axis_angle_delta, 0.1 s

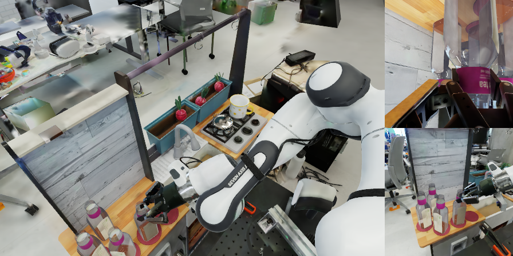R 526 130 161, 50 66 -56, -81 59 -1, 39. Camera 153 295 919, 48 -52 -71, -74 -68 0

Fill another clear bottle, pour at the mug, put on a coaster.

position: 0.0 0.0 0.0; rotation: 0.27 0.39 -0.88 0.1; gripper: 0.0
